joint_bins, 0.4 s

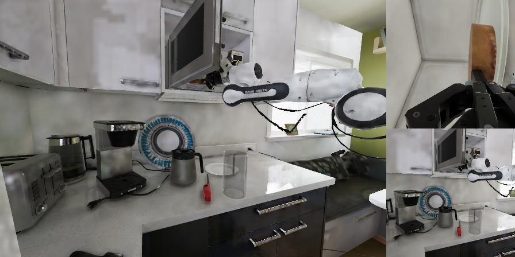R joints 14 37 6 -50 -18 182 -76, 850 298 596, 94 33 8, 7 3 -100, 0. Camera 49 668 368, 93 -35 -9, -35 -94 1

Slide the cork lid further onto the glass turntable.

128 135 132 139 128 123 124 0
